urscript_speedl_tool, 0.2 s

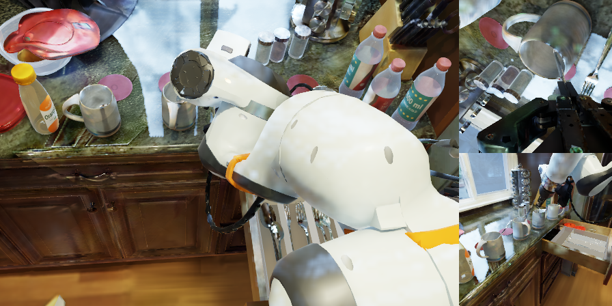R 79 720 632, 27 75 60, -87 46 -19, 4. Camera 1091, 8 84 54, 100 -9 0

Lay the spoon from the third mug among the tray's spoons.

speedl(in_tool([-0.003, -0.002, -0.003, 0.01, 0.02, 0.01]), a=5)
rq_move(255)
